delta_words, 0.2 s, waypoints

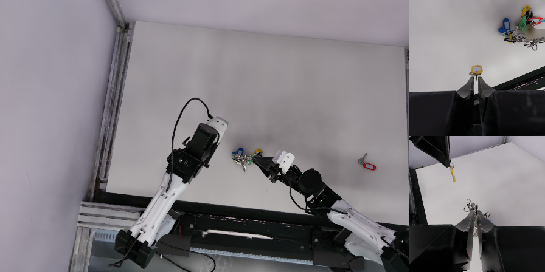R 166 1165 202, -83 11 55, 55 0 83, 1. L -5 1167 228, 26 86 44, 86 1 -52, 3. Camera 1369, 0 97 23, 100 0 0

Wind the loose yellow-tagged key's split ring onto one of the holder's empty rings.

R right 0 tipaway 0 close 1 L left 21 down 36 away 14 tipnear 1 cw 2 close 3
